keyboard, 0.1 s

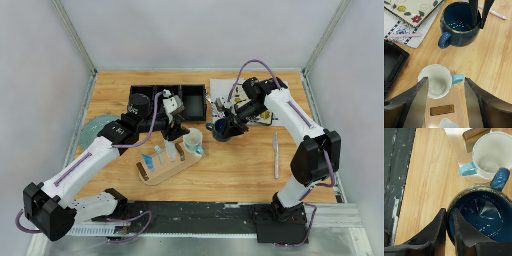R 108 741 403, -78 57 -27, -20 19 96, 7. L -34 687 411, 87 35 34, 37 -2 -93, 44. Camera 952, -1 86 50, 100 1 0

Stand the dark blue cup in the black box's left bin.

R> x7 L> d6 f5 w6 e3
